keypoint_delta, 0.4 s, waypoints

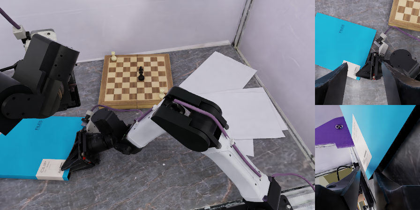R -267 691 320, -91 37 -20, 36 93 7, 22. L -231 422 368, -30 56 77, 95 8 31, 53. Camera 717, 1 77 63, 100 -1 0

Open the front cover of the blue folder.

R493501499503510505501501504 L536499476475487505487486497
